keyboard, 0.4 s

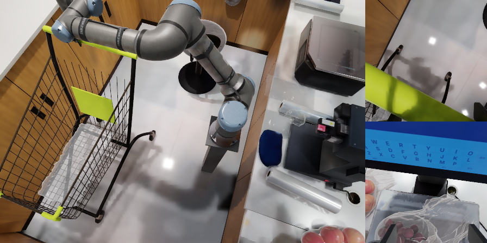R 413 637 -395, 47 88 -11, -22 0 -98, 87. L -466 884 807, 0 100 1, 98 0 17, 88. Camera 1048, 0 92 40, 100 0 0

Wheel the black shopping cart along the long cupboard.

L> a17 r1 s17
